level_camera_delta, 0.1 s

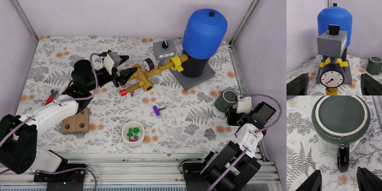R 437 855 409, 5 72 69, 100 -4 -4, 39. L -24 648 503, 85 -1 53, 53 -1 -85, 60. Camera 956, 3 87 49, 100 -4 0

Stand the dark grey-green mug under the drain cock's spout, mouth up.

R498511497502495504501 L500500500500500500501
